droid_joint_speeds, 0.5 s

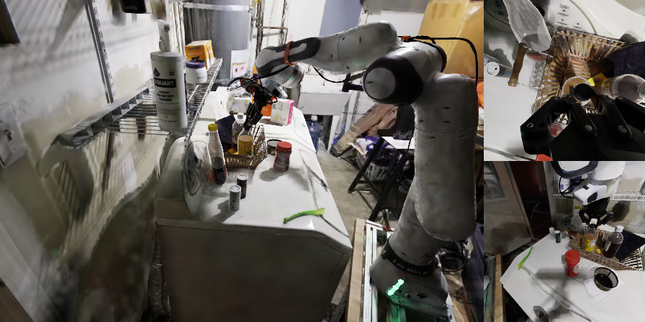R joints -2 19 -29 -97 35 119 99, 645 -251 188, 31 24 -92, 59 -81 -1, 30. Camera 267 662 621, 33 -78 -53, -90 -42 6

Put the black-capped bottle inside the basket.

[0.01, 0.01, -0.02, 0.00, 0.01, 0.00, -0.01, 0.34]
